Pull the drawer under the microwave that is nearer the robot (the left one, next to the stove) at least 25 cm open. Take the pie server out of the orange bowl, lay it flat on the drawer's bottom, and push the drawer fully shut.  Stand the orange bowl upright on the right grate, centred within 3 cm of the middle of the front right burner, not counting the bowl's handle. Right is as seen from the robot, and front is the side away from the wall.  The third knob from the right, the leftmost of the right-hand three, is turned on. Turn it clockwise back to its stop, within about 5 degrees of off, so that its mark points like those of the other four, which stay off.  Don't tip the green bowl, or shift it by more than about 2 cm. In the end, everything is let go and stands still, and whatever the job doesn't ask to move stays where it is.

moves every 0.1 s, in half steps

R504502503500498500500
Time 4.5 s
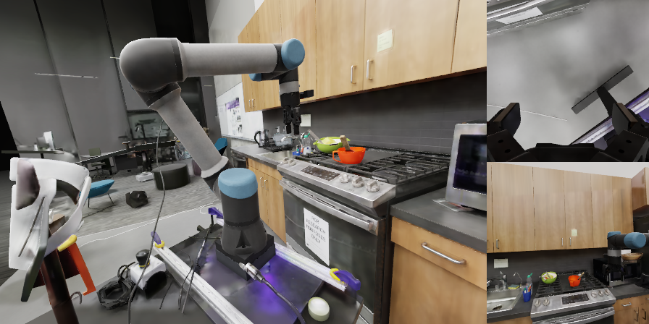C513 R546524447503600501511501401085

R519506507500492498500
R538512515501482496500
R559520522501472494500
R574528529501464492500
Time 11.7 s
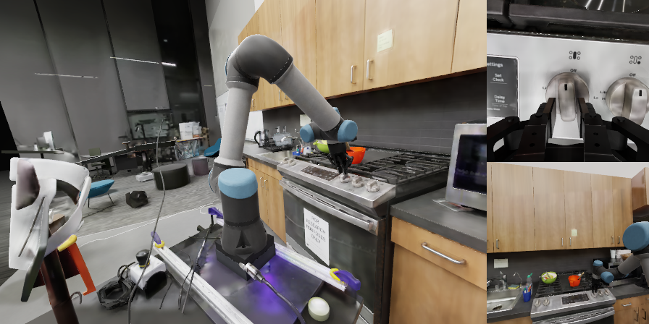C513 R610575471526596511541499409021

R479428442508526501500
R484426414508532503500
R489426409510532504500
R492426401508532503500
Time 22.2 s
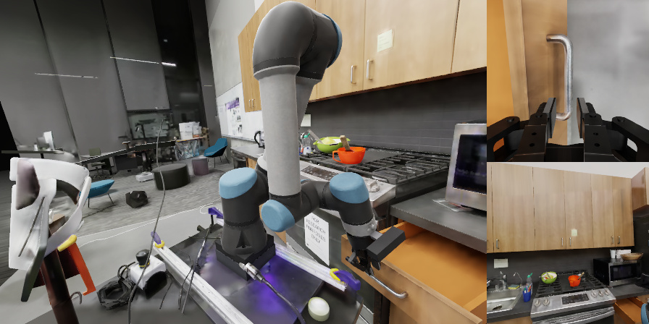C513 R580614364531594513412534468021

R501466496495500505500
hold
hold
hold
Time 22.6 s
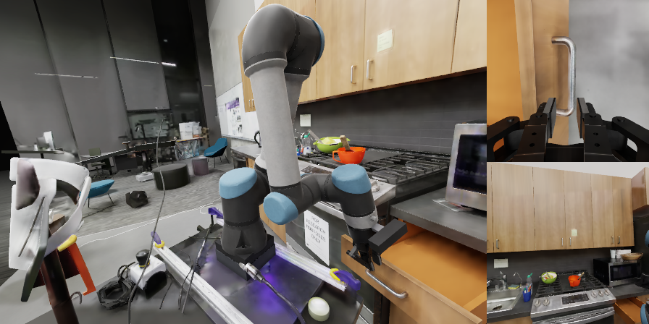C513 R580612364531595511411533467021

hold
R506464525497486504529
R512428551495472505529
R517398570491462507527
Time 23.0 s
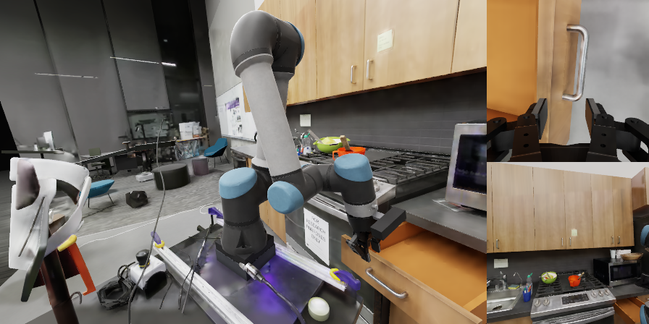C513 R581604370527595513414530458043

R517400568491462507513
R517400568491462507500
R517400568493462507500
R517398568493462507500
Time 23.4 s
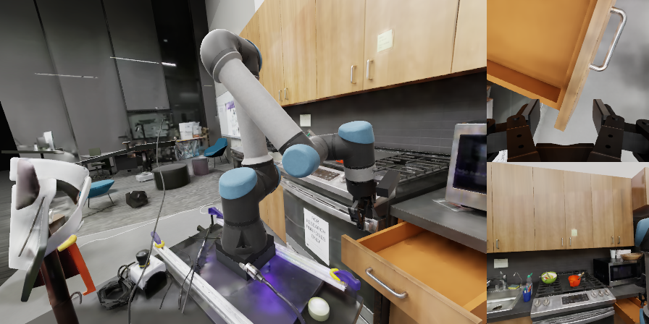C513 R584587382519597514426523437050

R517398568493462507500
R519398568493462507500
R517398570493462507500
R517398570493462507500
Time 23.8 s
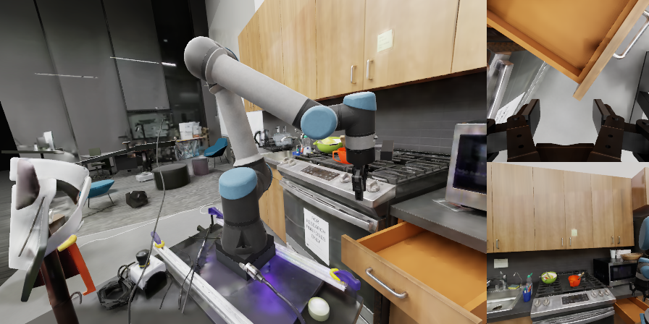C513 R586569395511599513442517420050

R517398570491462507500
R517398568491462507500
R517398568493462507500
R511434544495476503500
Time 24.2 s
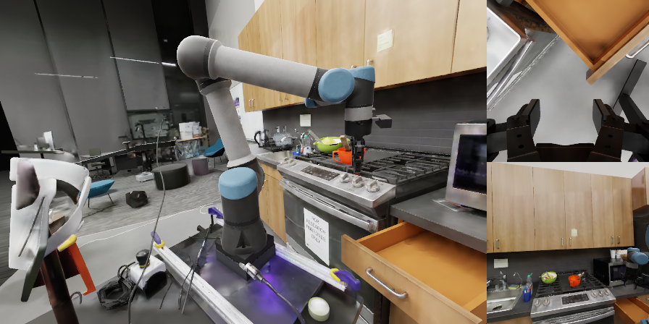C513 R589551407504599510461511408050

R505472519498490502500
hold
hold
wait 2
R507496505500496500500
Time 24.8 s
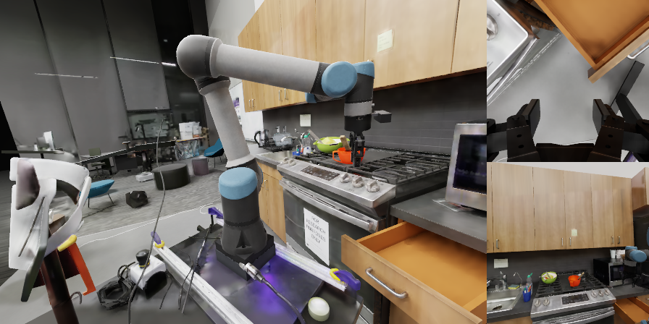C513 R590549408504599509463510408050

R525484518500488500500
R550466539498476498500
R575452563496466497500
R593442589496454497500
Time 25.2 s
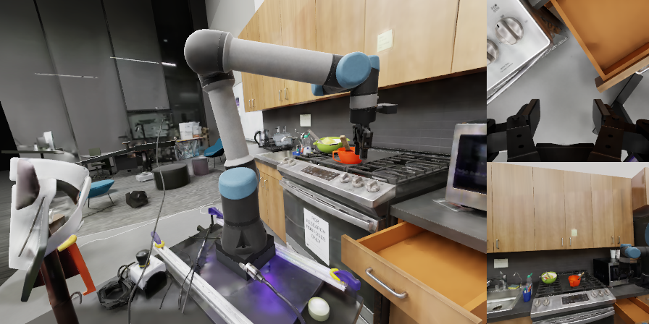C513 R599543416504600509478509403050

R604440617494446499500
R607440646494440497500
R603446673494436497500
R591454692494434497500
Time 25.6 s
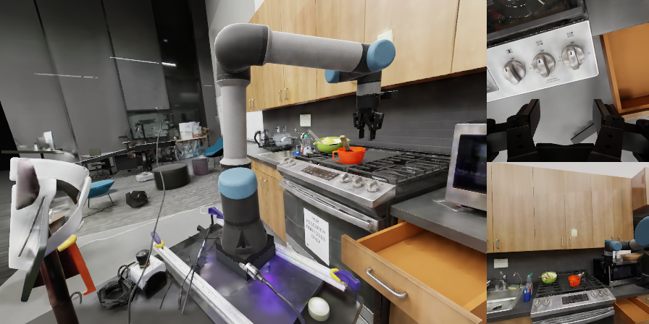C513 R618532443503600506516506401050

R575464705494434497500
R554476712495436495500
R532486708497440495500
R514494691496448497500
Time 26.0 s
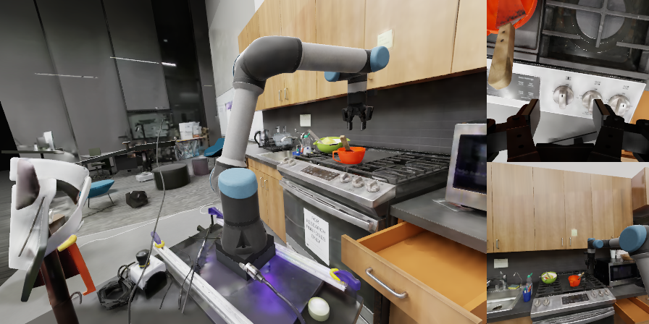C513 R628527480504600505553502415050

R501500662496456497500
R495504627496466497500
R493506578498478500500
R496504536498492500500
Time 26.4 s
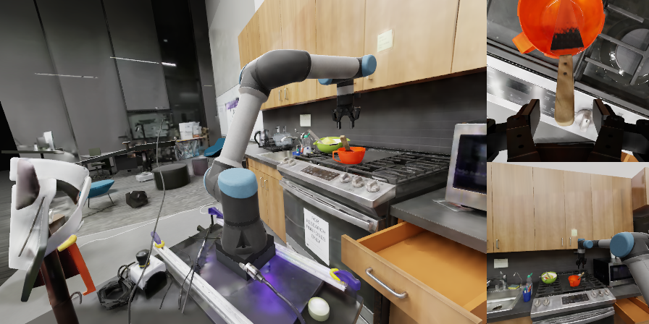C513 R627527501504600504568500427050

R499504508
hold
hold
hold
R507530505493498505500
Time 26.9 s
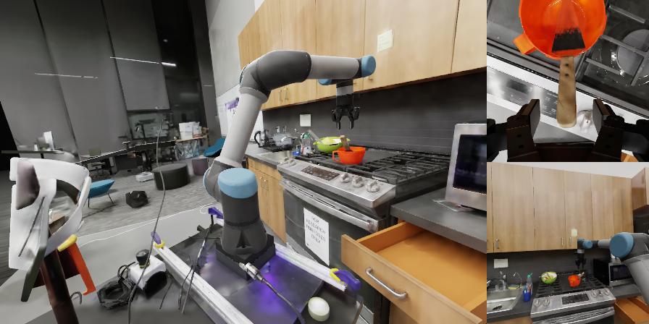C513 R627528501504600503568500427050

R519590517477496516500
R528646525463494524500
R525638522466494523500
R510578512482496511500
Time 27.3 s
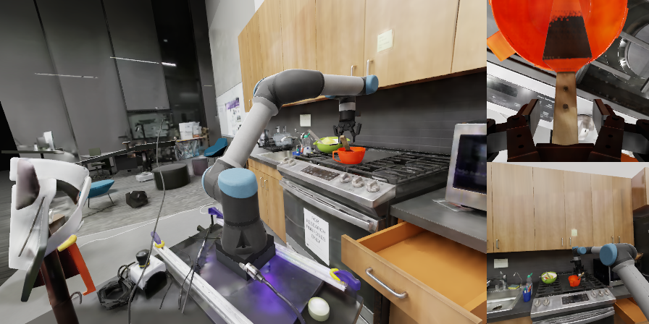C513 R631548505492599485571495430050

R501522504495500503500
hold
hold
hold
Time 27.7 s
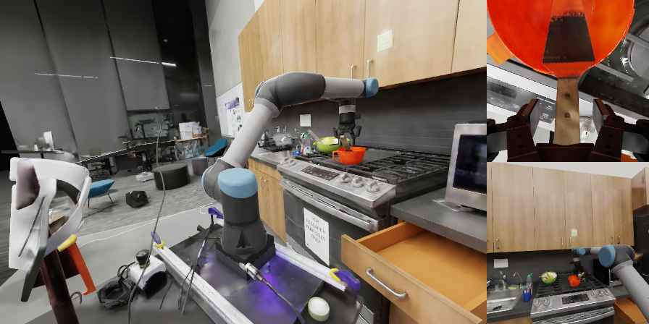C513 R631550505491598484571495430050

hold
R502498498500500500460
R502498498500500500460
R500500500500500500460
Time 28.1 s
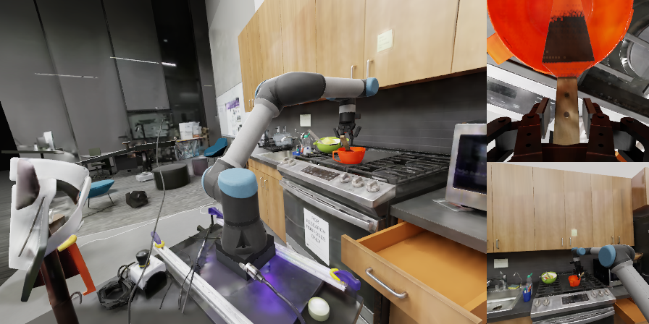C513 R631550505491598484571495430027

R500502500500500500469
R500502500500500500479
R500500500500500500479
R500500500500500500479
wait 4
R502480500
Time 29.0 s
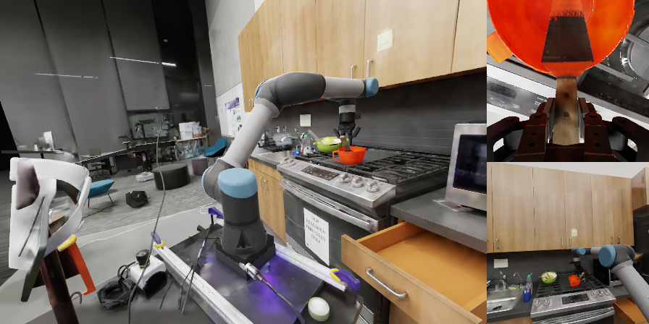C513 R631550505491598484571495430022

R504458503502500498490
R509428508509502493490
R512412510514504490490
R516394513523506486490
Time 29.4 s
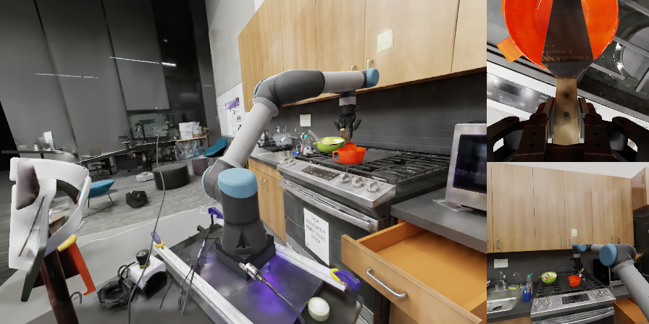C513 R633538507495599490570496428022

R518388515529508483490
R511426510522506488490
R506462503511504494490
R500494498
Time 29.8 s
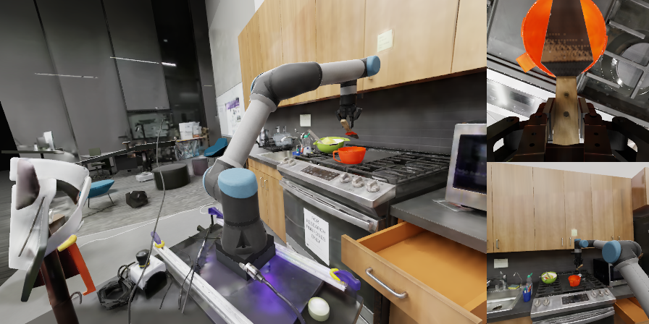C513 R634527508501600501567500426022

R500494498
R500494498
R500494498
R500494500
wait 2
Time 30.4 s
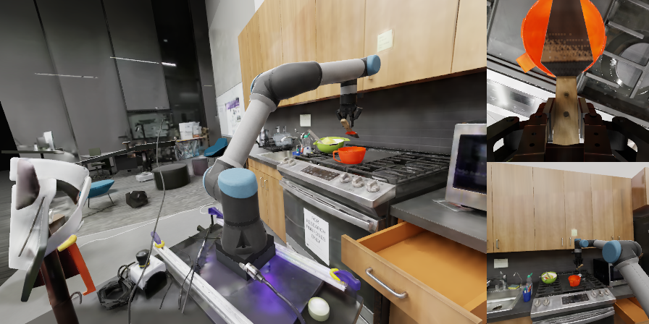C513 R635526508501600501567500426022

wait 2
R504502490
R519506461
R538512417
R558518370502498500490
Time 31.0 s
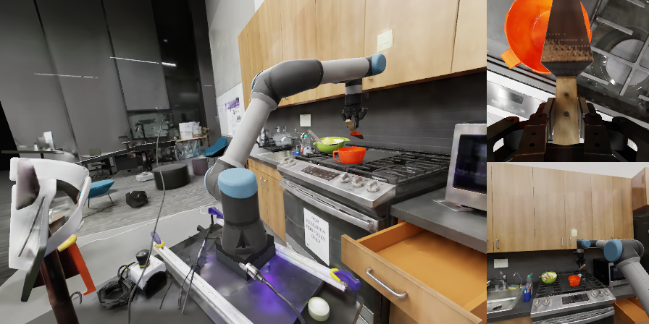C513 R639528499501600501567500426022

R565526328
R566532290504496501490
R555540258
R537546232504496501490
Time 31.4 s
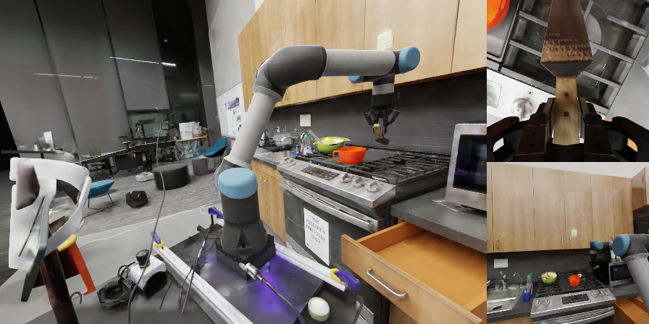C513 R650534461500600503568502427022

R511552216504496501490
R484558209506496499490
R453564212507496497490
R423570223505496495490
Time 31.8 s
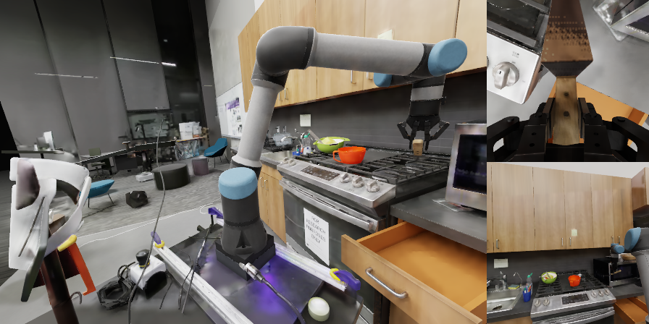C513 R646545409501600507570504429022

R395572245505496495490
R375574270503496494490
R361572302503496494490
R355572336503496494490
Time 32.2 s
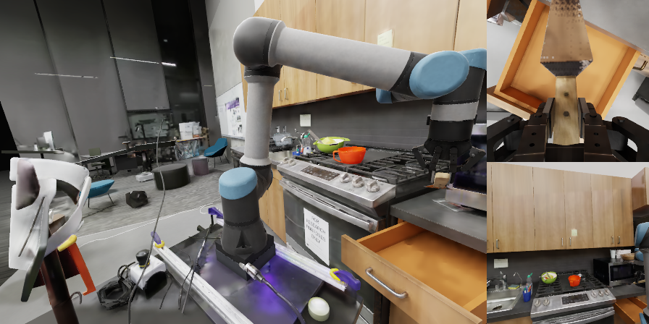C513 R623558368504599509572503431022

R358568369503496494490
R367564397501498494490
R381556423499498494490
R401546447
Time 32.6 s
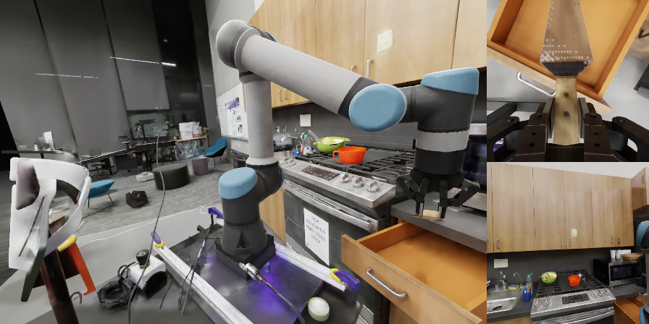C513 R600569350508599510573501432022

R427534465501498496490
R455522480
R481510491
R494504497
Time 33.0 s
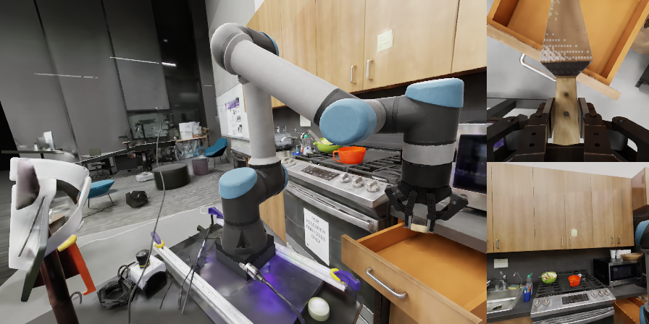C513 R592572346509599510573500432022

hold
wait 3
R508510501502498498490
R530532505507494497490
R559564514512490492490
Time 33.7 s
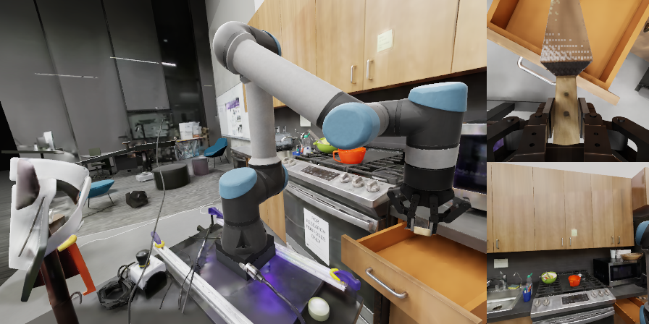C513 R595575347511599513575500434022

R585598523518486489490
R600626535523484486490
R603648550527480484490
R595660565527480482490
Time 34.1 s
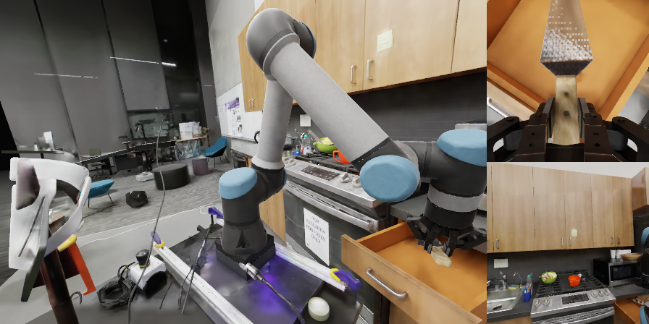C513 R612598353518594528581502442022

R581664574527480482490
R564654578525482484490
R546636575521484485490
R530606564516488489490
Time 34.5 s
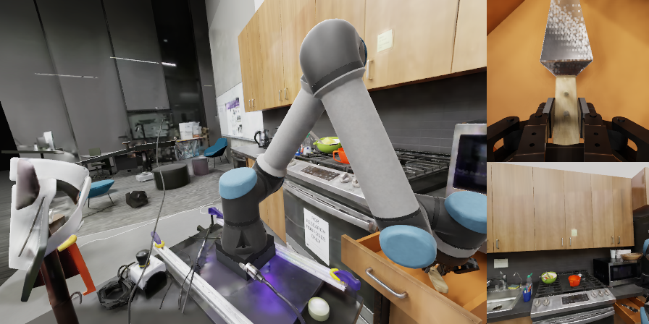C513 R623624366523587543587501451022

R515570545511492494490
R507532521506496499490
R501510506
R500504502
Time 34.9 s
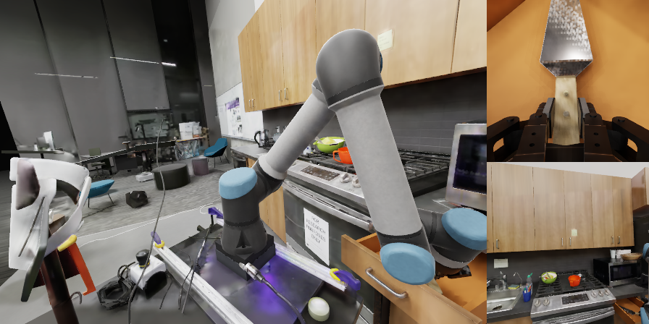C513 R624630370524585547588501453022

R500504502
R500504502
hold
R500504502
R500506502
R500506500
R500506500
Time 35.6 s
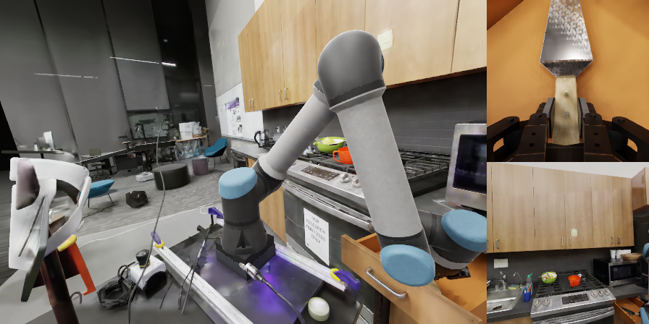C513 R624631371523585547588502453022

R500506500
R500506500
R500506498
R500506498
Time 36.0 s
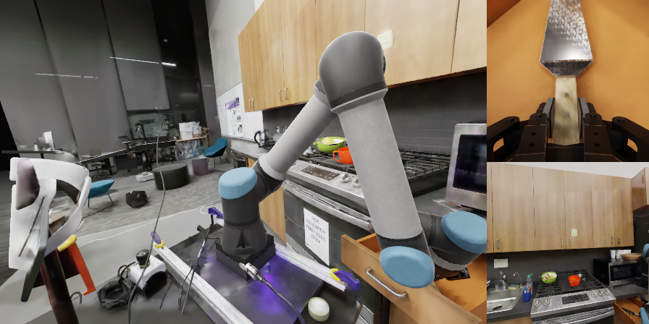C513 R624632371523585547588502453022

R502506498
R502506498
hold
hold
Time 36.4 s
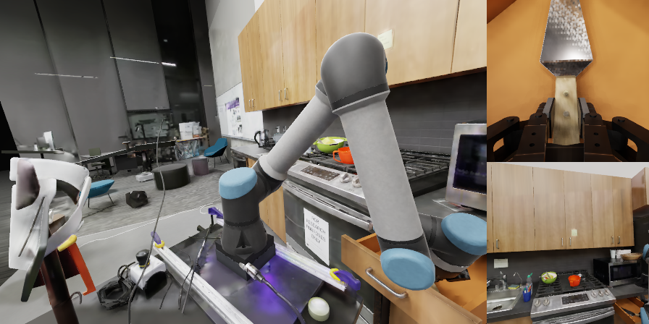C513 R624633371523585547588502453022

hold
hold
R500500500500500498524
R500500500500500500524
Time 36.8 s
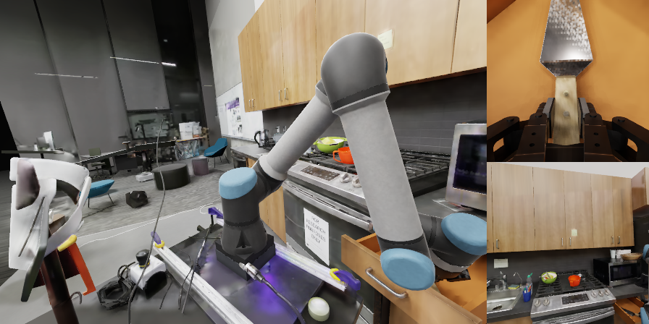C513 R624633370524585547589501453026

R498500500500500500524
R498500500500500500514
hold
hold
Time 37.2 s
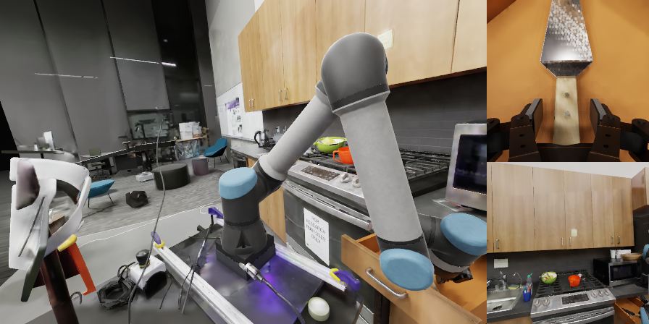C513 R624633370524585547589501454045

hold
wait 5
R497472491
R492444485
R469428481495514503500
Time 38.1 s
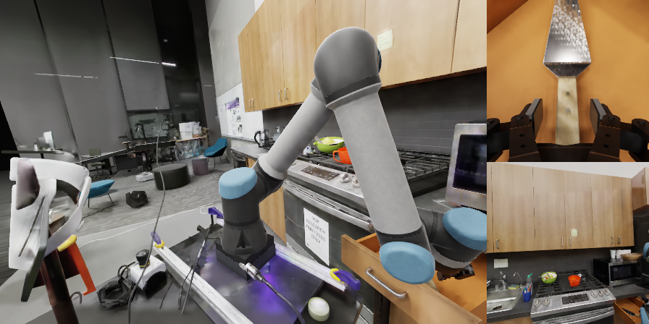C513 R623627369524585547588501453045

R446434483493528505500
R432440484493540507500
R434440485493540507500
R434440485493538507500
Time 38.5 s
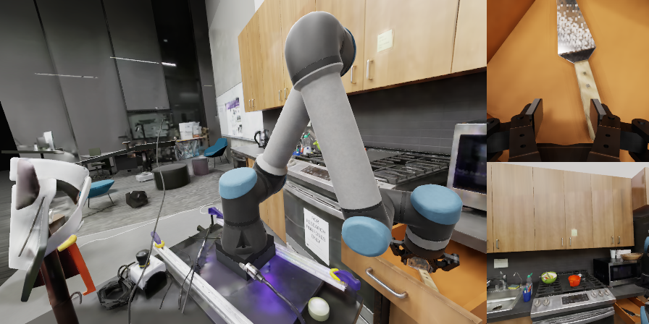C513 R611617366529588538575503434045

R434440485493538507500
R434440483493538507500
R434440483493538507500
R434440483491538507500
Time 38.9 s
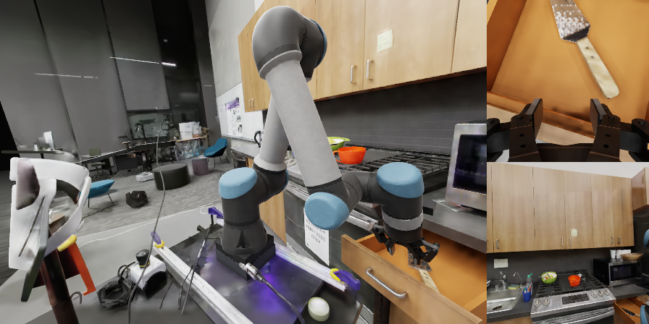C513 R599606364533591526558503418045

R432440484491538507500
R432440484491540507500
R432440484493538507500
R457462491495526503500
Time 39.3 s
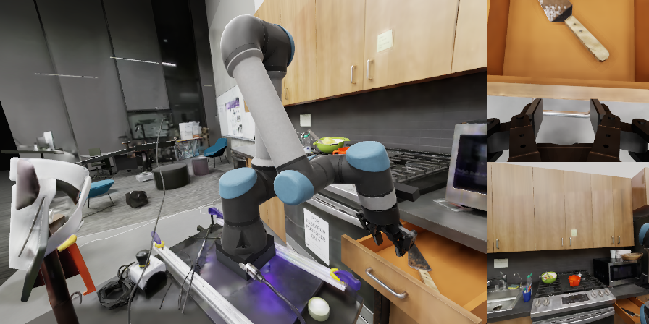C513 R587596361533593514537500407045

R483482495498510502500
hold
hold
hold
